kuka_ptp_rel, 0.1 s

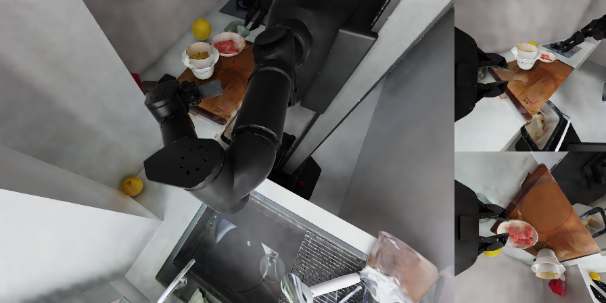R joints 25 -52 -34 -108 21 -52 64, 361 -352 335, 43 47 -77, 52 57 64, 33. L joints 107 73 86 -138 -9 -17 -25, 315 193 376, 36 -65 -67, -54 43 -72, 29. Camera -100 578 948, 25 -34 -91, -85 -52 -4

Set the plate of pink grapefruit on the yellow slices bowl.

R: PTP_REL {A1 0.04, A2 0.63, A3 -0.02, A4 0.85, A5 1.21, A6 -1.34, A7 -0.91}
R: GRIP(34.4)
L: GRIP(29.9)
